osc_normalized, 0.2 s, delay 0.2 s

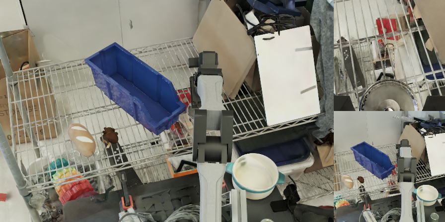R 571 -148 46, 53 -8 -84, -15 -99 0, 32. Camera -358 177 1116, 65 -15 -74, -22 -98 0

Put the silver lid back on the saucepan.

[-0.027, 0.007, 0.069, 0.008, 0.038, -0.002, 0.14]
